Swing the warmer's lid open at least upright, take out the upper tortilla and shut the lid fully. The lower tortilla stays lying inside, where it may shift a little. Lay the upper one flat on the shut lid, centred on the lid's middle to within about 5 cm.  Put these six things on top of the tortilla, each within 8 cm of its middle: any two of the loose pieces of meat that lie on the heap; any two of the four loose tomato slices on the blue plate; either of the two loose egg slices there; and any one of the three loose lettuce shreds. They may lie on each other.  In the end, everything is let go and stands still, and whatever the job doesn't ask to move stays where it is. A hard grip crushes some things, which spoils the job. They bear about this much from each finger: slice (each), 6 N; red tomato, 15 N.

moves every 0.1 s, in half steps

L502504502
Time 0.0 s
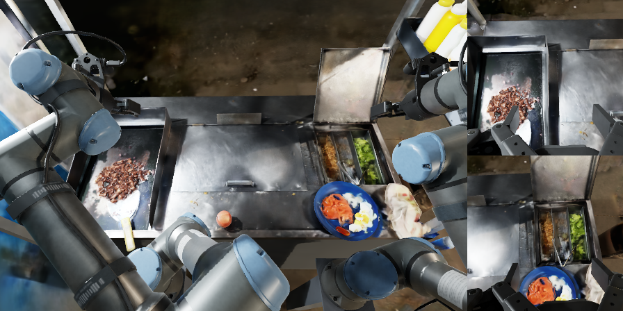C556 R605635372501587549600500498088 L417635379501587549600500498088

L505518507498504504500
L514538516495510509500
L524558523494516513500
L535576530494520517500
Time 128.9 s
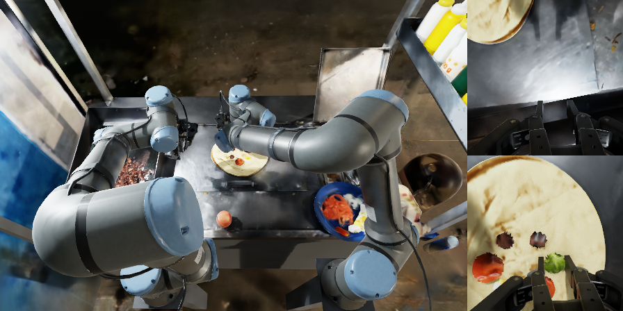C556 R503736422500600500506500600028 L442708392500600500477500403032

R500502500500500500509
R500500500500500500509
hold
hold
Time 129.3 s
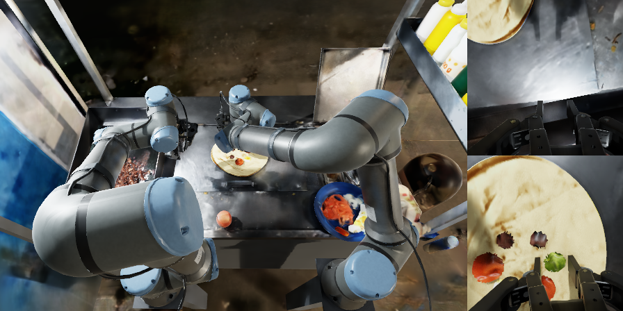C556 R503736422500600500506500600036 L442708392500600500477500403032

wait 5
R500492500
R500484500
R500472500
R500466500
R500464500
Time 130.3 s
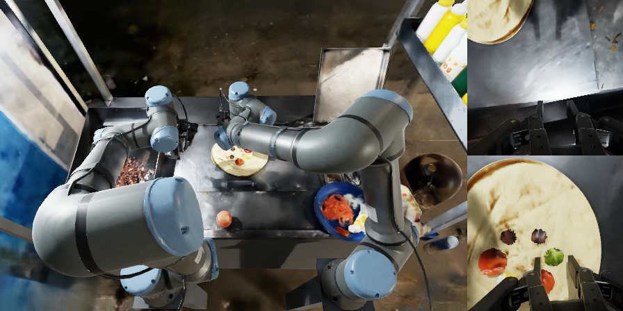C556 R503732422500600499506501600036 L442708392500600500477500403032

R500474500
R500484502
R500494502
R500496502
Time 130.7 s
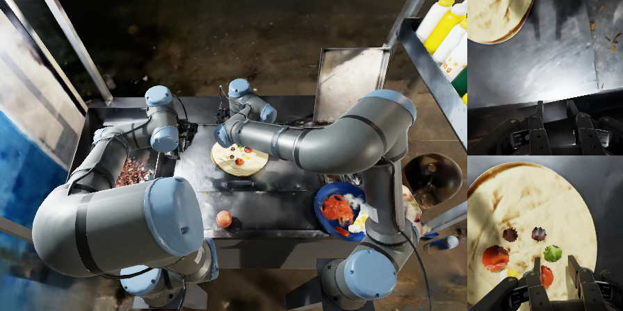C556 R503729422500600499506500600036 L442708392500600500477500403032

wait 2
R523470489
R577412459
R627366426
R619382425
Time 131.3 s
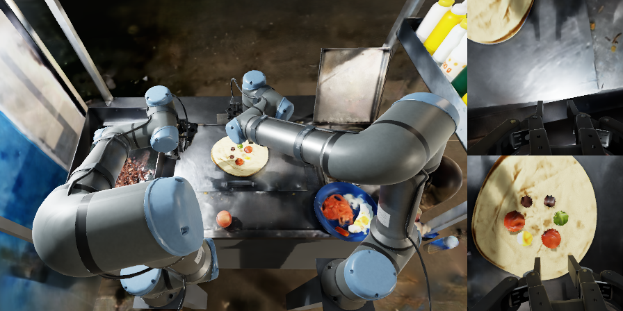C556 R518713414500600500506500600036 L442708392500600500477500403032

R565440457
R518488486
hold
R500504498
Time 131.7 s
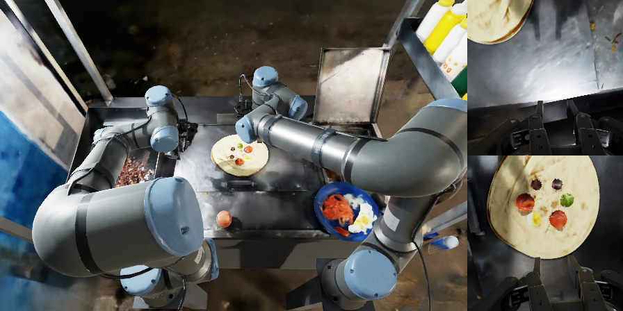C556 R523708411500600500506500600036 L442708392500600500477500403032

R500504498
R500504498
hold
hold
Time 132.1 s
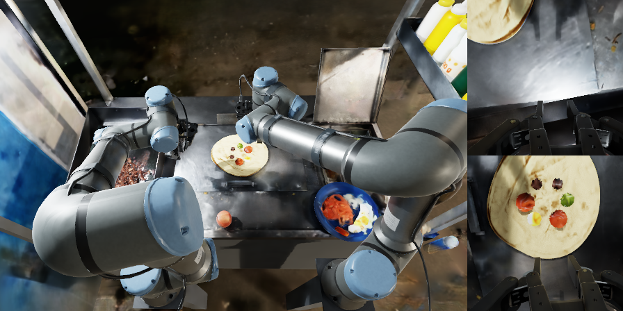C556 R523708410500600500506500600036 L442708392500600500477500403032

hold
hold
hold
hold
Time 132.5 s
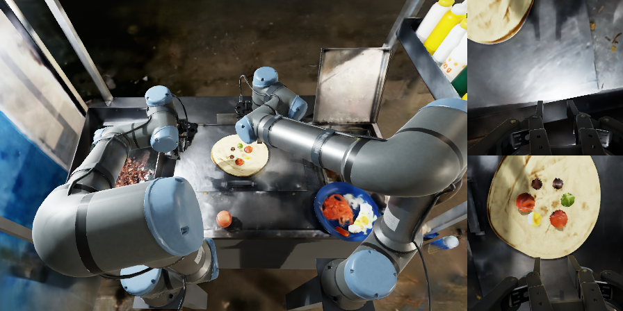C556 R523708410500600500506500600036 L442708392500600500477500403032

hold
hold
hold
hold
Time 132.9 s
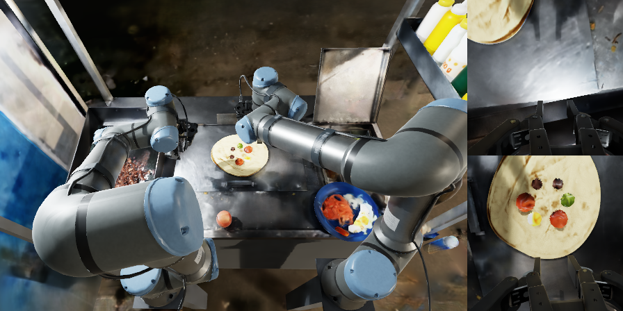C556 R523708410500600500506500600036 L442708392500600500477500403032

done
